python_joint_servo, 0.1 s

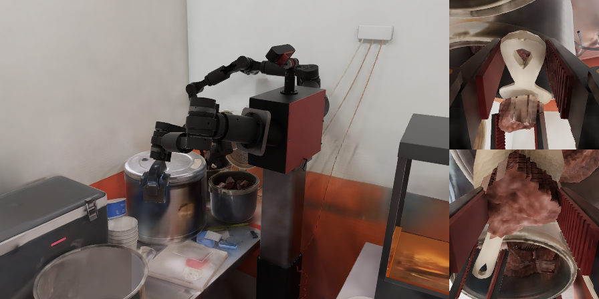R joints 1 68 127 31 -19 78 25, 524 -231 269, -29 1 -96, -22 -97 6, 50. L joints 8 92 5 -82 -29 60 80, 435 -166 233, 52 -45 -72, 55 83 -11, 32. Camera -763 1386 1045, 55 -76 -34, -81 -59 0
right.servo_j([0.011, 1.186, 2.213, 0.535, -0.330, 1.354, 0.433])
right.gripper.move(0.050)
left.servo_j([0.142, 1.611, 0.087, -1.423, -0.510, 1.051, 1.392])
left.gripper.move(0.032)

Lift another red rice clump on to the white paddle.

left.servo_j([0.140, 1.611, 0.087, -1.416, -0.515, 1.045, 1.397])
left.gripper.move(0.000)
